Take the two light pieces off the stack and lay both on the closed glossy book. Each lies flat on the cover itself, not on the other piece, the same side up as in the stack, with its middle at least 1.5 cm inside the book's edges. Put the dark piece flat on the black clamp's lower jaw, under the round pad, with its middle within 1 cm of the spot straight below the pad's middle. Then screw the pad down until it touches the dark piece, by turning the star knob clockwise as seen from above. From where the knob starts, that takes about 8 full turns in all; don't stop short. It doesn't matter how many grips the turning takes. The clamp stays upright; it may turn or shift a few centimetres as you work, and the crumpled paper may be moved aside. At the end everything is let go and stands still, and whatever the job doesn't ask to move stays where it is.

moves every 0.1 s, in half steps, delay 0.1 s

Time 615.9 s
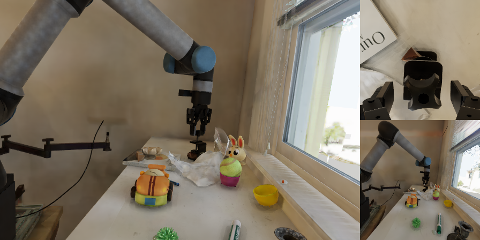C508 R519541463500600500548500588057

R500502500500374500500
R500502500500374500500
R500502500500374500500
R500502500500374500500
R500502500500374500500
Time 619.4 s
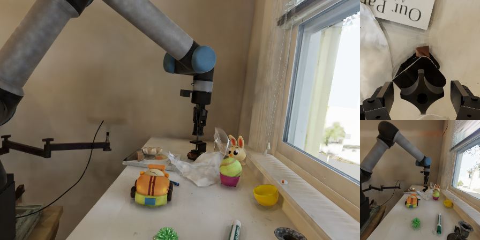C508 R519541463500600500466500594057

R500502500500374500500
R500502500500374500500
R500502500500374500500
R500502500500376500500
R500502500500374500500
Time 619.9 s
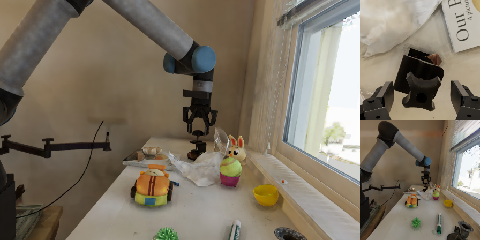C508 R519541463500600500402500521057

R500502500500374500500
R500502500500374500500
R500502500500374500491
R500502500500374500491
R500502500500420500493
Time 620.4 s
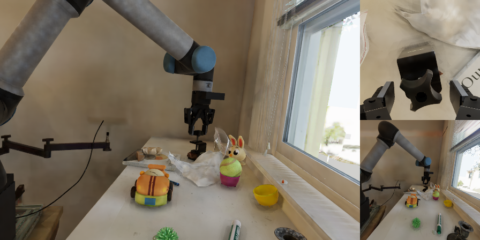C508 R519541463500600500431500428048

R500502500500468500500
R500502500
hold
R500502500500500500460
R500502500500502500460
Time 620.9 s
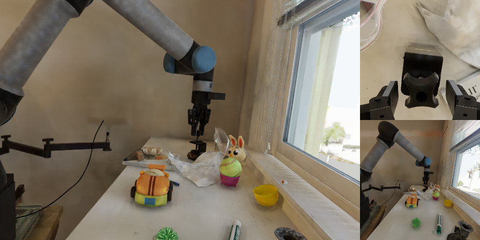C508 R520541463500600500442500419046

R500502500500502500460
R500502500500502500469
R500504500500512500470
R500506500500522500470
R500508500500526500490
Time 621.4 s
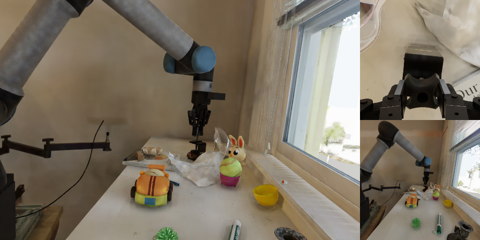C508 R520541463500600500436500423030

R498508498500564500490
R498508498498602500490
R498508498498632500490
R498508498498630502490
R498508498500630502490
